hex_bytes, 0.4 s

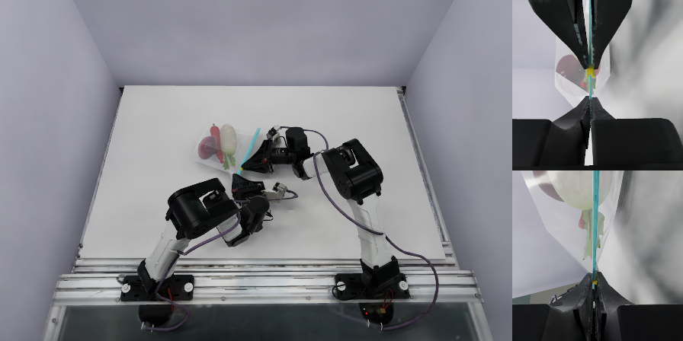R -33 915 553, -96 24 14, 23 97 -8, 6. L -60 916 507, -9 14 99, 22 97 -11, 2. Camera 967, 0 86 50, 100 0 0

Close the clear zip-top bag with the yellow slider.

8057FD7FF800800800FFF800800800800800800FF0
